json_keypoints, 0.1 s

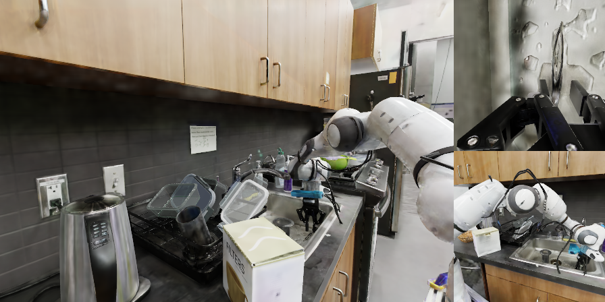R 511 -404 -99, -16 29 -94, 98 12 -13, 30. Camera 51 539 401, 73 -67 -12, -68 -74 -2
{"arm": {"points": [530.0, -438.4, 14.1, 485.9, -406.6, -95.8, 535.6, -400.5, -102.4]}}

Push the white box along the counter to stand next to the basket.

{"arm": {"points": [530.3, -436.9, 32.1, 486.4, -405.0, -77.8, 535.5, -399.0, -84.4]}}
